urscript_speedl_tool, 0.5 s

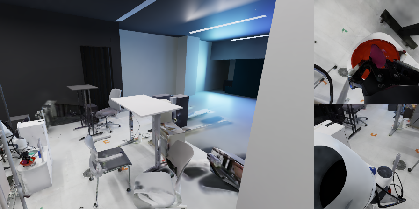R -1692 1215 1627, 1 100 0, -97 1 26, 38. Camera 1274, 0 26 97, 100 0 0

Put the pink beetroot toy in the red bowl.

speedl(in_tool([-0.001, 0.000, 0.001, 0.00, 0.00, 0.00]), a=5)
rq_move(254)
